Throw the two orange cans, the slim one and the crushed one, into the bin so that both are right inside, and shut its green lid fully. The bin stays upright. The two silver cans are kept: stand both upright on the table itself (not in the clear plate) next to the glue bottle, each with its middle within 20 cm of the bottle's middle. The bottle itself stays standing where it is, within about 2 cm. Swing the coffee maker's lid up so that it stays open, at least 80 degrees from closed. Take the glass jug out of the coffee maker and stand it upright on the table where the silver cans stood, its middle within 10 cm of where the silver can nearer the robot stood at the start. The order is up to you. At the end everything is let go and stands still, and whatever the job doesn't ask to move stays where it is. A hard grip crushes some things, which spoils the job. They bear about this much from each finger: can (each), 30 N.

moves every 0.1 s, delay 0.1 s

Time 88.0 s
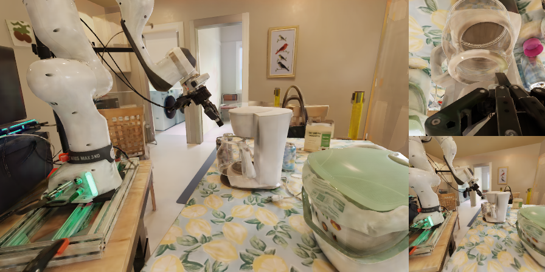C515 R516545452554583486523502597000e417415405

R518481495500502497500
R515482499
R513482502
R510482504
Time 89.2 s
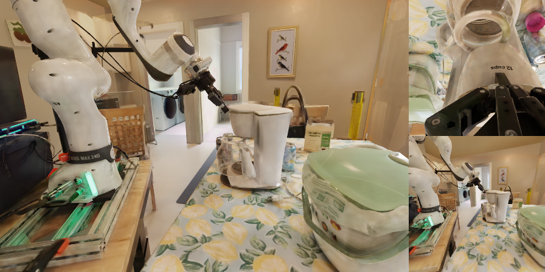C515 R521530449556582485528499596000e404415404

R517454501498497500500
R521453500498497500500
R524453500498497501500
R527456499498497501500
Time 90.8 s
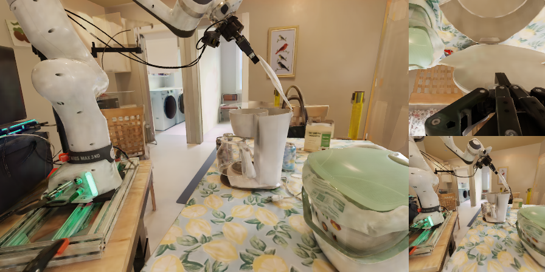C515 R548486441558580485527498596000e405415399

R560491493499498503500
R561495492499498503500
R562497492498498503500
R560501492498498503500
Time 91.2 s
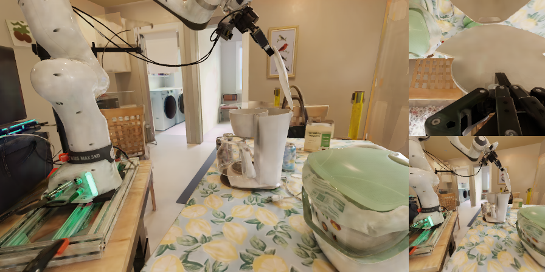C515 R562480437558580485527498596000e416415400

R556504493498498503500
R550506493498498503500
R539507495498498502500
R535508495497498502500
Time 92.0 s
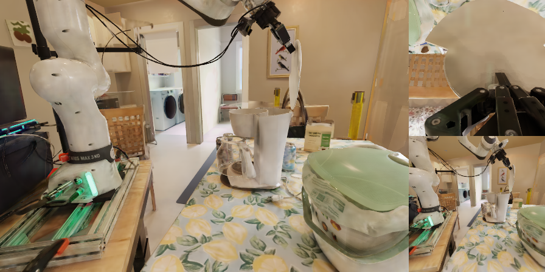C515 R578479435557581486527497596000e431417400

R526508493496498501500
R526508493496498501500
R526509494496498501500
R523509494497498502500
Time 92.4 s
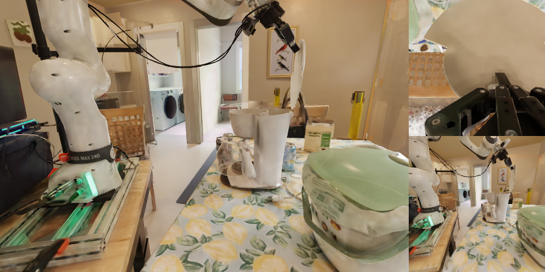C515 R581479434557581486527497596000e434418400

R520509495497498502500
R517509495497498502500
R515509496497498501500
R514509496497498501500
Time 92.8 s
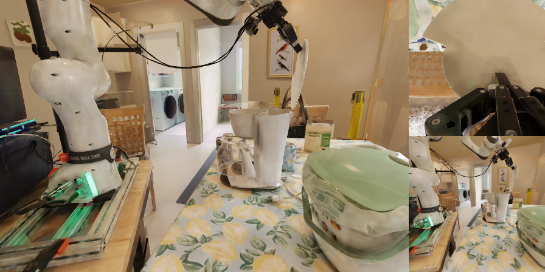C515 R583479434557581486527497596000e436418400

R514509496497498501500
R513508496497498501500
R510506497
R506503499
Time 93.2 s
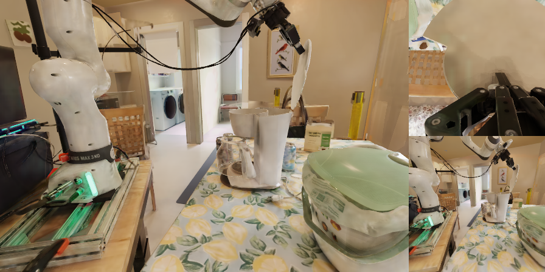C515 R586481433557581485526499597000e438419400

hold
R499498501
R497497501
R496498501
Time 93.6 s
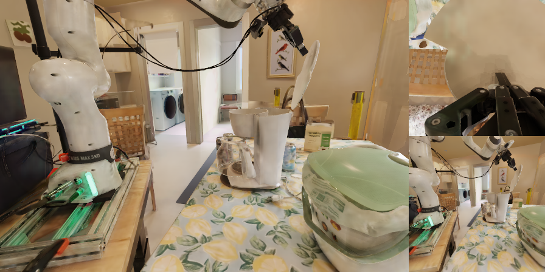C515 R588482432557581485525500597000e440420400

R496499501
R496500500
R496499499
R497499499
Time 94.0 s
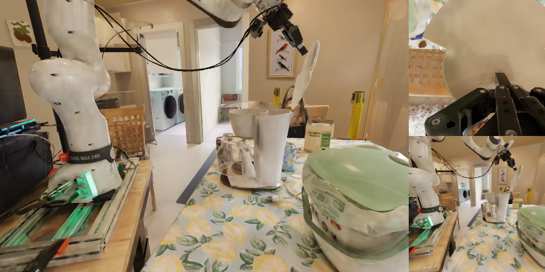C515 R587482433557581485525500597000e440420400

R497499499
R497500499
R497500499
R497501499
R498502499
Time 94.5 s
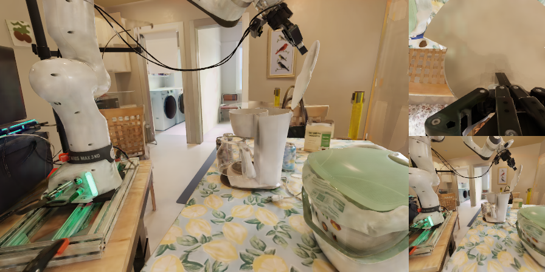C515 R587481433557581485525500597000e440420400

R498502499
hold
hold
hold
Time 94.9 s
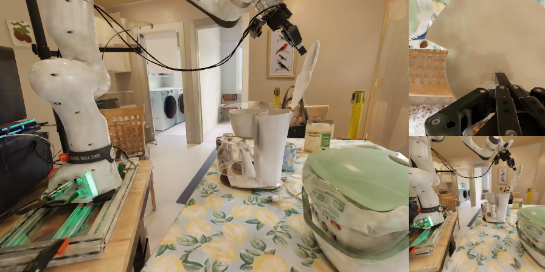C515 R586482433556581485525501597000e439419400

hold
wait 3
R492500503500500500536
R484501506499499501536
R475504507494493503533
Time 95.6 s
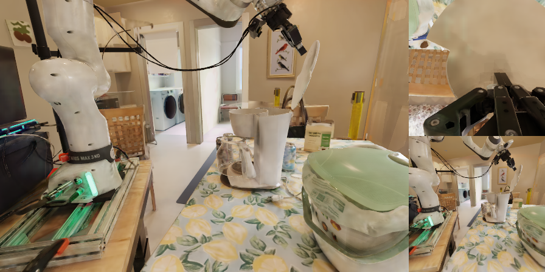C515 R586482432556581485525501597008e438419400

R469506508489488506523
R466510506484484508514
R465512504482482509500
R466514503480481510500
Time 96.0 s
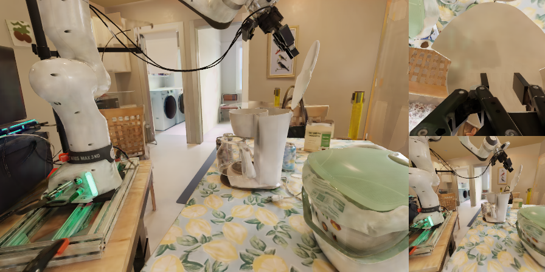C515 R578484435554582483515511598036e434418400

R466515502480480510500
R467515501480480510500
R467515500480480510500
R467515499479480510500
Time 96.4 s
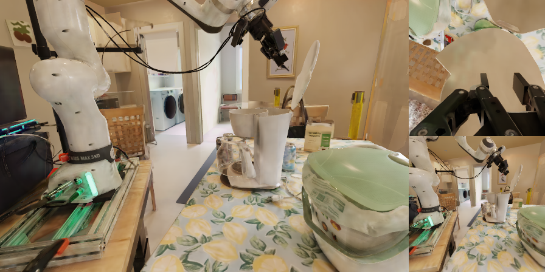C515 R570488436550584478497527596036e430417401

R467514500479480510500
R467514500480480509500
R468514500480480509500
R468513499480480509500
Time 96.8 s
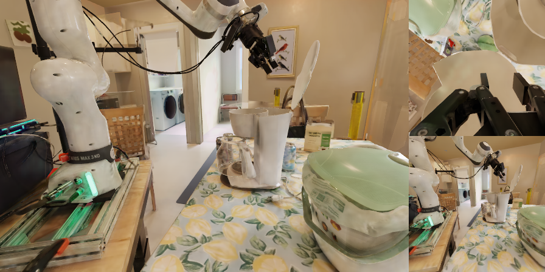C515 R560495436547583471474544586036e426416401

R467513499480480510500
R467513499480479510500
R467512499480479509500
R468512499480479509500
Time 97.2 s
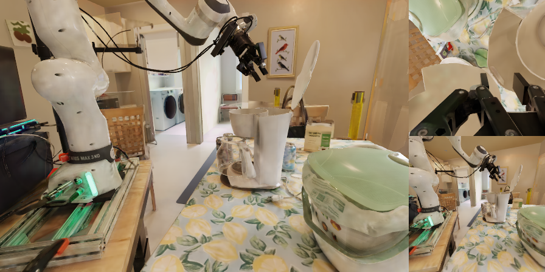C515 R551500435545582464454555569036e421415402

R467512499480480509500
R467512499480480509500
R468512499480480509500
R468512500480479509500
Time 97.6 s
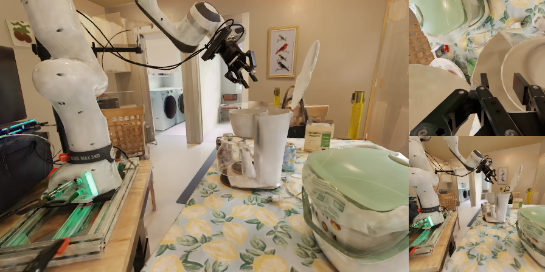C515 R542506435545579458437561548036e417415402

R468511500480479509500
R468511500480479509500
R468511500480480509500
R469512501480480509500
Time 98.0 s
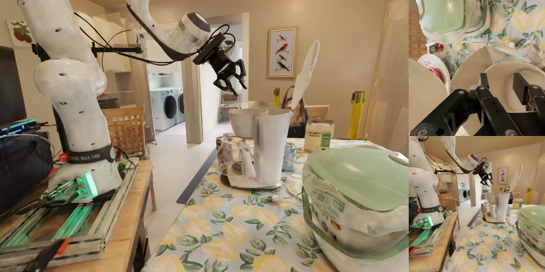C515 R532512434546575452424561523036e413415402

R470512501480480509500
R470513502481479509500
R471514503481479508500
R472515503481479508500
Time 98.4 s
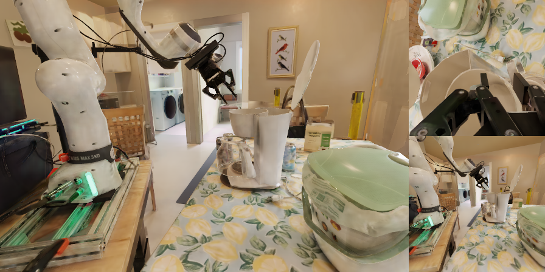C515 R524518434548571448417556500036e410415403

R473516504480479508500
R475518506480479509500
R478520507481479509500
R483524509481479509500
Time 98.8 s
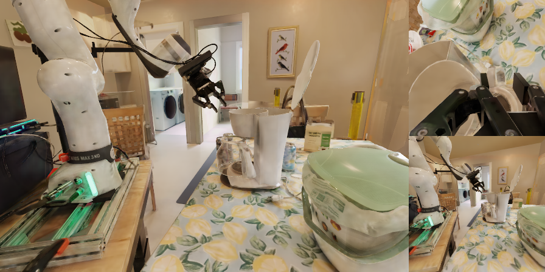C515 R514526434553565445415544471036e408415403

R487529511481480509500
R495534513481480510500
R501538516481480510500
R508537516482481510500
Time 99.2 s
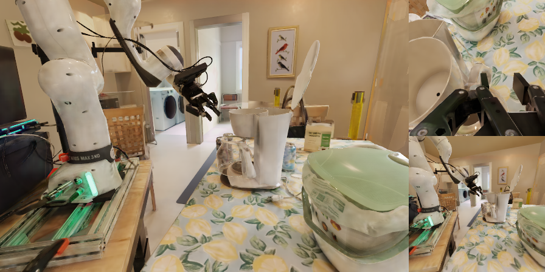C515 R509534433559559444420530448036e411415405

R512535516484483509500
R514530516487486508500
R513520516491491506500
R515515516493492505500
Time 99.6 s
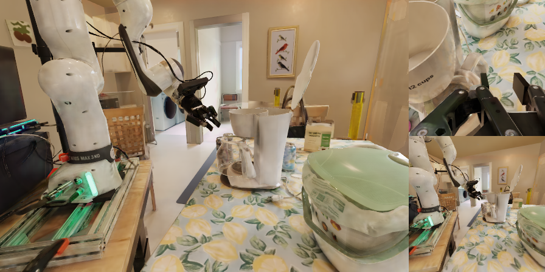C515 R509544433563555445428514432036e422416408

R516511514494493504500
R516510512494493504500
R516510510495494504500
R516510510495495503500
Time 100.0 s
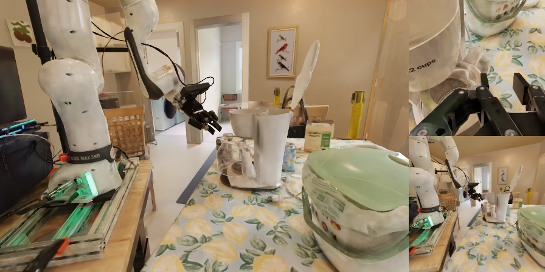C515 R511547434565553446432507427036e428418410

R516510509495495503500
R515511509495495503500
R514509510496496503500
R513507510498497502500
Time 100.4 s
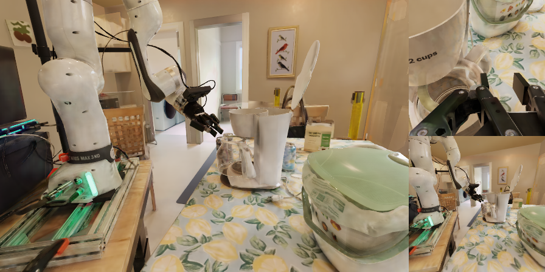C515 R513550434566552446436502423036e432419410

R512504510
R511502510
R510501510
R510501510
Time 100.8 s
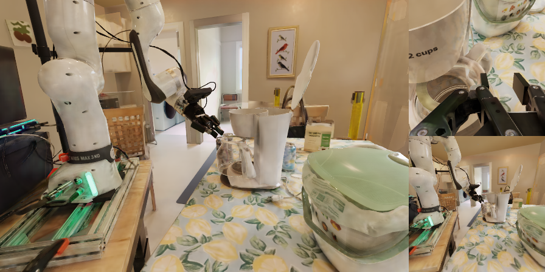C515 R513551434566552446437501423036e433419410

R509502509
R506502506
R503502503
R500501501
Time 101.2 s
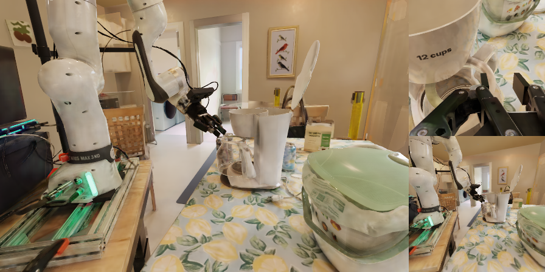C515 R516551436566553447437500422036e435420411

hold
R498499500
R499498500
R499498500
R499498500
R499498500
R498498500
R499498500
R499498500
R499498499
R499498499
R499498499
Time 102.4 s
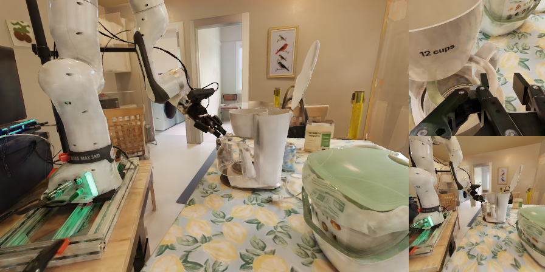C515 R516551437566553447437500422036e436420411

R499498499
R499499499
R499499498
R499500498
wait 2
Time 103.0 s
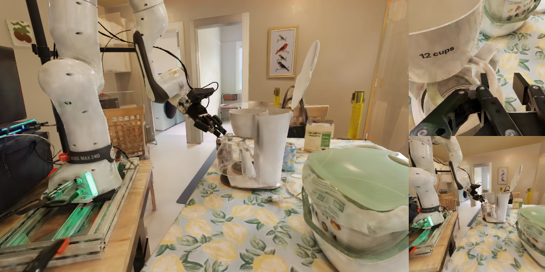C515 R516551437566552447438500422036e436420411

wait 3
R504506499
R509512497
R512517495
R513522495
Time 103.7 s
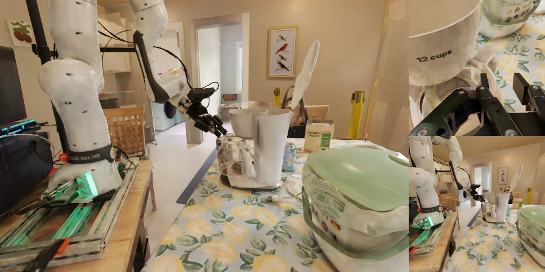C515 R516551436567552446437500422036e436420411

R511522497
R510522499
R510521501
R511519501
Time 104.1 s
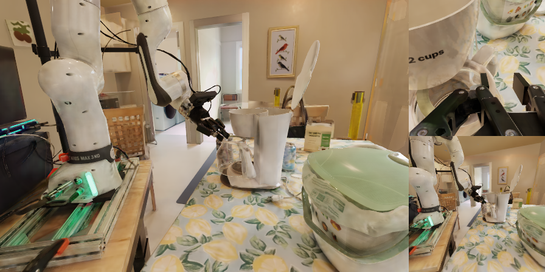C515 R519554433567551446438499422036e440421411

R511518501
R511518500
R510517501
R510516501
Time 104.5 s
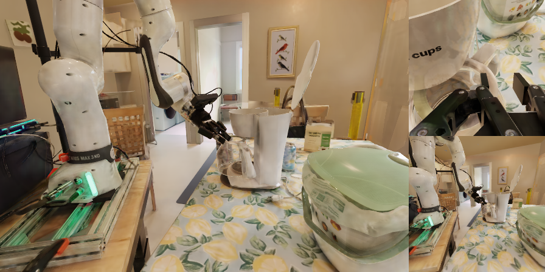C515 R520557432567551447438500422036e442423412

R509515501
R508513501
R507512502
R507511502
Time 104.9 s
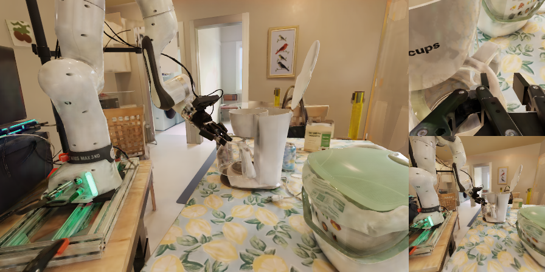C515 R521558432567552447438500421036e444423412

R507510502
R507510502
R506510502
R505509502
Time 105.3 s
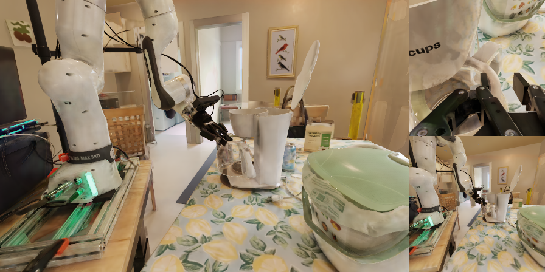C515 R522559432567552447438500422036e445424412

R503507502
R501504502
R500500502
R499498502
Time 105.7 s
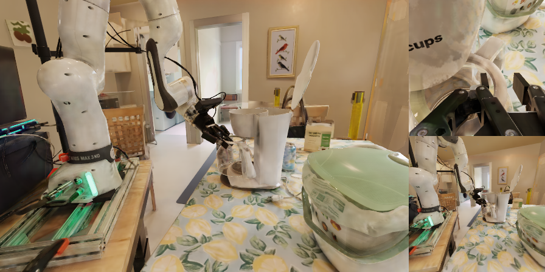C515 R523561432566553447437500422036e448425412

R499496501
R499497500
R499497498
R499498498
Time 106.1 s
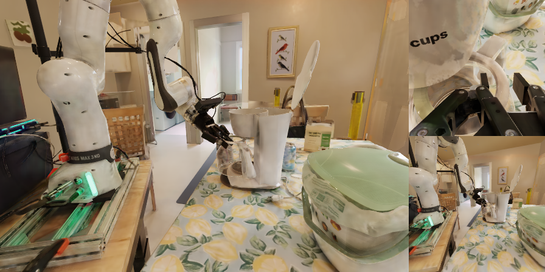C515 R523561433566553447437500422036e448426412

R499498498
R499498498
R499498498
R499498498
R499498498
R499498499
R499498499
R499498499
R499499499
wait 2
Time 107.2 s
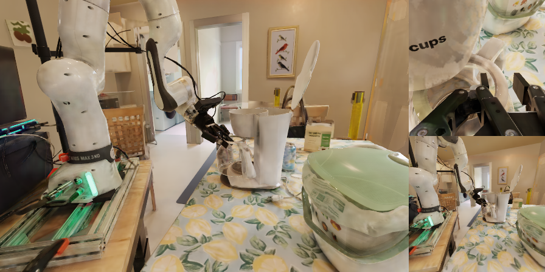C515 R523561432566552447437500422036e448425412

R499500500500500501464
R499501500500500501464
R499501501500500501467
R499501501500500501478
